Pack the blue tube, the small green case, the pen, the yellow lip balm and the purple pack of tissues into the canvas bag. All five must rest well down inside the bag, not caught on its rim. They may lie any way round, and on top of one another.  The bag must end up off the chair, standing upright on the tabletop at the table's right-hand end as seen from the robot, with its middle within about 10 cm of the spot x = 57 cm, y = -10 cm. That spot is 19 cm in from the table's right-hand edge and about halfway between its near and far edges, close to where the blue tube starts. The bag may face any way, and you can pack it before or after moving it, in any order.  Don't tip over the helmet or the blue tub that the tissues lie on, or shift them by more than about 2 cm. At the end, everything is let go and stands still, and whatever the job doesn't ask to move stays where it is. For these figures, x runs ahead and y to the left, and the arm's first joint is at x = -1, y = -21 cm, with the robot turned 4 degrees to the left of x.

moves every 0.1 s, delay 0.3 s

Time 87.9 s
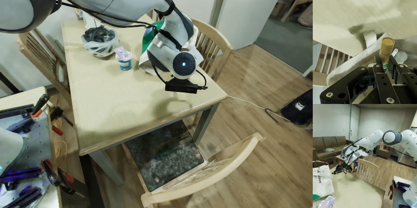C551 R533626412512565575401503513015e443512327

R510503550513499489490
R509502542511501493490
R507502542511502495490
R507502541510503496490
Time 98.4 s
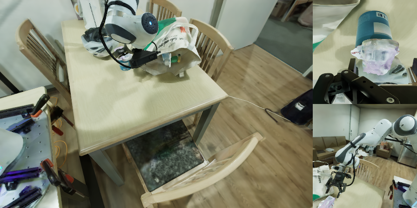C551 R459619434458571557419499441087e428492334

R496508510500498500500
R495508510
R495509510
R496507508
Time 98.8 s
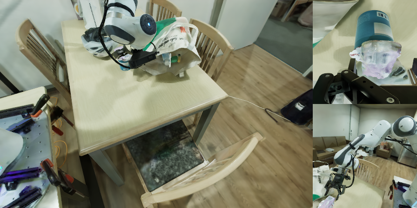C551 R457621436457571556420500440087e428494336

R497505507
R499503506
R499502505
R499502504500500499460
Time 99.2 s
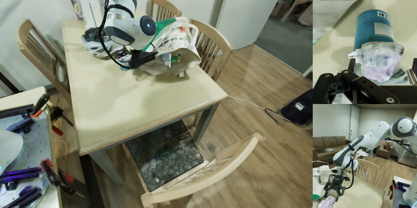C551 R456622438457571555421499439087e428495337

R499502504500500499460
R499502503500500500460
R499501502500500500460
R500501500500500500460
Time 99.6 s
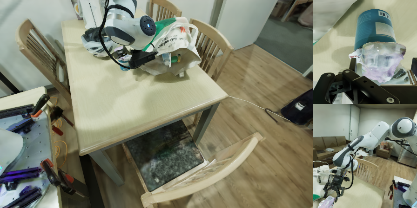C551 R456623438457571555421500439080e428495337

R501500499500500500460
R500500499500500500460
R500500499500500500460
R500500499500500500460
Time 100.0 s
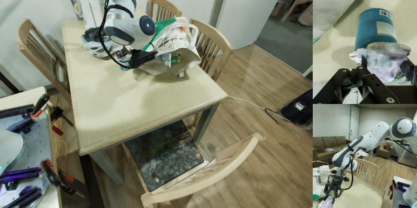C551 R456623439457571555421500439055e428496338

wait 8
R504484494
R508468489500502500490
R517466478501505501490
R522468467501507502490
R522474459501509503490
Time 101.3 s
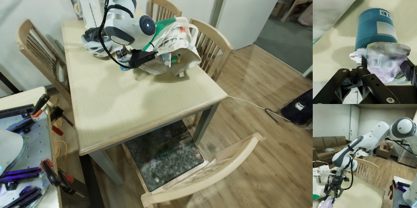C551 R457622439457571556421500439055e428495337

R521480456502510504490
R519483456502510503490
R518485457502509503490
R518485459503509502490
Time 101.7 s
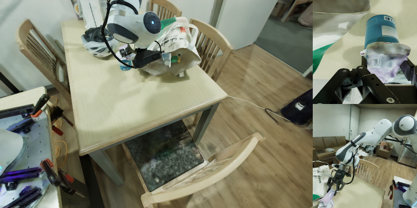C551 R466617432462571559417502445055e428491332

R519484460503509502490
R519483460503509502490
R520484461503509502490
R521484462504509502490
